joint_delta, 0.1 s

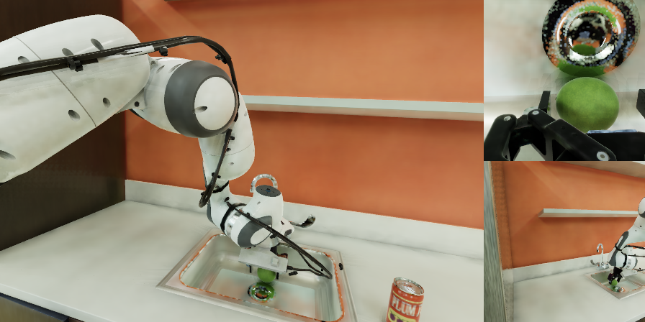R joints -32 53 10 -102 5 170 -36, 653 -251 -81, 30 2 -95, -3 100 1, 83. Camera -72 -363 427, 95 28 -17, 29 -95 6

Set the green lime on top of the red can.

R508516492524497497499501
